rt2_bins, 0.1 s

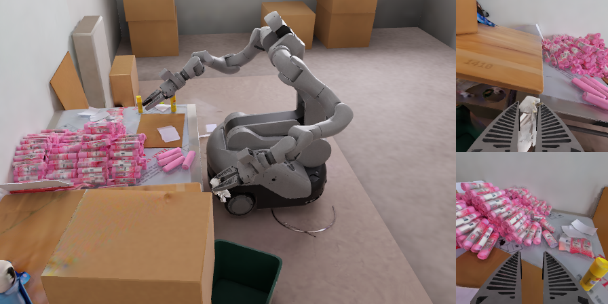R 646 -48 105, 81 32 -48, 37 -93 0, 43. L 340 579 54, 87 -3 -49, 8 -98 20, 33. Base. Camera 430 1846 1084, -9 -82 -56, -99 11 0

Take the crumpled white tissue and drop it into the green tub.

0 133 130 126 128 130 126 177 126 138 123 131 130 131 255 128 128 128
